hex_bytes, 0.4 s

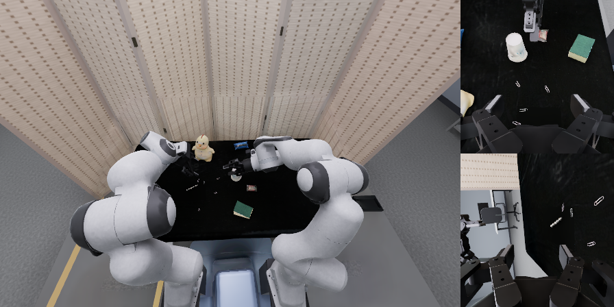R -5 919 618, -91 41 0, 41 91 -5, 59. L -178 855 590, 58 81 7, 10 2 -100, 85. Camera 1109, 1 78 63, 100 -1 0

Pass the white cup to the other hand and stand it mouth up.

91D8F07C74828A88CD4E480D80080A7F97FE807003
